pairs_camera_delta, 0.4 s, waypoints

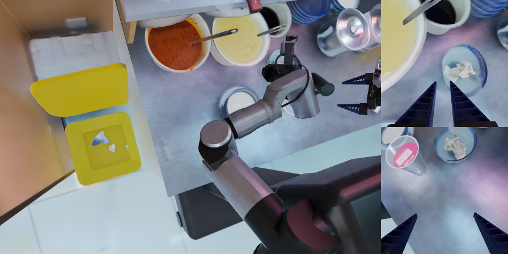R 578 -126 966, -78 -9 62, 38 -86 35, 103. L 306 -219 923, 4 -51 86, 100 3 -3, 26. Camera 887, 29 -7 -96

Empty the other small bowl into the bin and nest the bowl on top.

R: position x=+0 y=+0 z=+0 grip=+1 | L: position x=+1 y=-6 z=+6 rotation rx=+0.6 ry=+0.4 rz=-0.3 grip=+1
